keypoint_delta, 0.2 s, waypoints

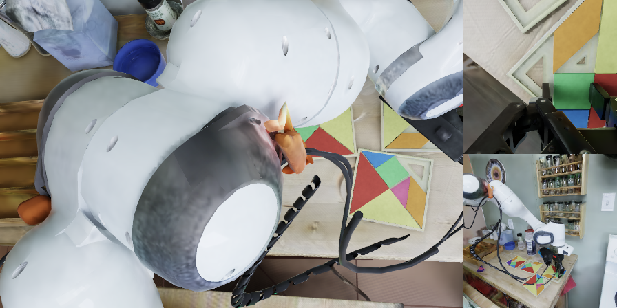R 180 838 311, 0 100 0, -65 0 76, 46. Camera 856, -22 93 30, 97 23 0

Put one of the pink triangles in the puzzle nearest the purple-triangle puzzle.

R490485500502499496497499503
